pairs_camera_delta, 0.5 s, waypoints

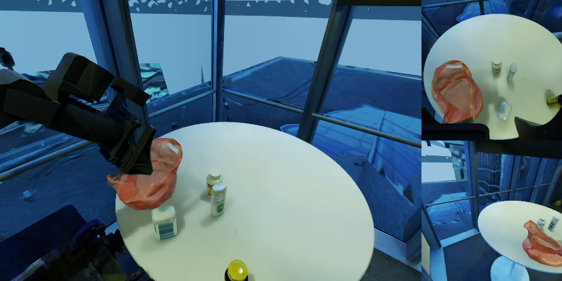R -163 52 471, 51 31 80, 69 42 -59, 74. Camera 553, 4 -84 -54

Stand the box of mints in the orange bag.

position x=-4 y=+74 z=+21 rotation rx=-5.0 ry=+15.4 rz=+16.1
